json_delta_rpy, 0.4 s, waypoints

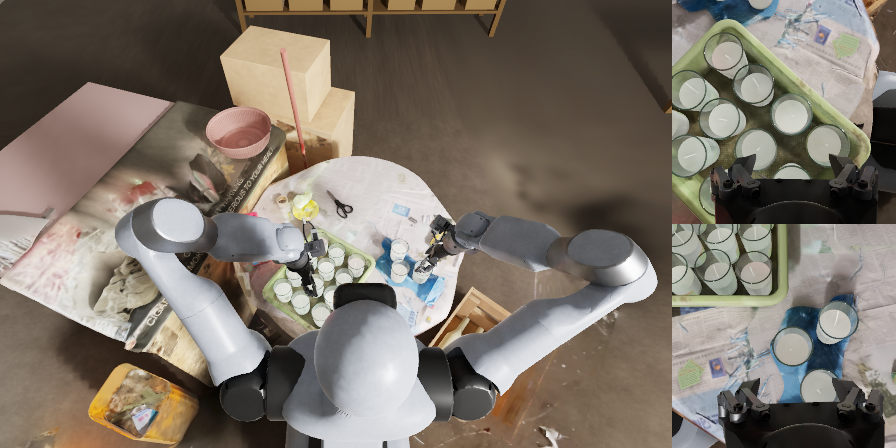R 440 -251 191, 18 28 -94, 83 -56 0, 82. L 358 112 191, 3 -21 -98, -99 -16 0, 82. Camera -136 38 1261, 57 0 -82, 0 -100 -1

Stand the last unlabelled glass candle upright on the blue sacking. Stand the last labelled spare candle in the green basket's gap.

{"right": {"position": {"x": -14.1, "y": -20.0, "z": 22.0}, "rotation": {"roll": 0.3, "pitch": -0.2, "yaw": 0.1}, "grip": 0.93}, "left": {"position": {"x": -3.9, "y": 28.0, "z": 22.0}, "rotation": {"roll": -0.1, "pitch": 0.1, "yaw": 0.4}}}
